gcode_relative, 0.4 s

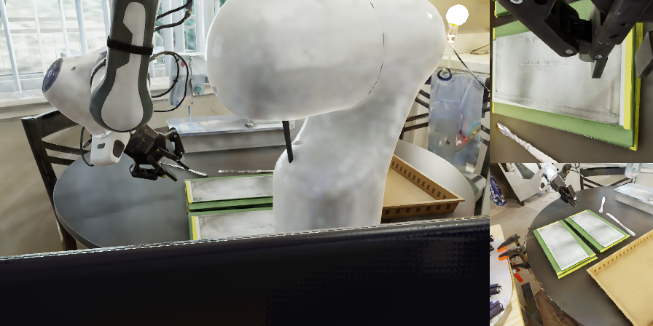R 551 152 71, 39 -60 -70, -5 75 -67, 31. Camera -407 143 433, 93 -14 -34, -15 -99 0

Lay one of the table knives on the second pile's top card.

G91 G1 X-0.2 Y-1.1 Z-0.9 A-0.2 B-0.2 C0.1 S31.6
